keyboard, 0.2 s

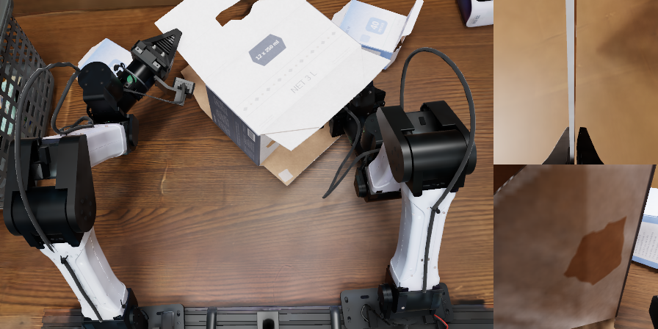R 143 825 454, -30 20 93, 95 8 29, 100. L -187 672 504, 62 -5 78, -25 93 26, 2. Camera 870, -7 94 33, 100 7 0

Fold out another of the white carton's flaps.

R> f1 x1 L> x2
